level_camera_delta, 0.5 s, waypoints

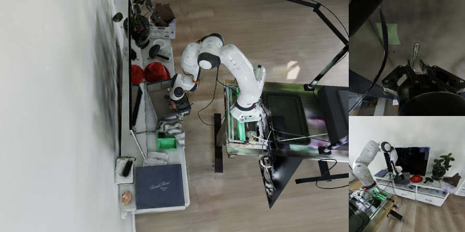R -12 1546 965, -16 89 42, -97 -7 -22, 37. Camera 1783, 1 89 46, 100 -1 0

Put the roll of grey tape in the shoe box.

R521327438500500500499
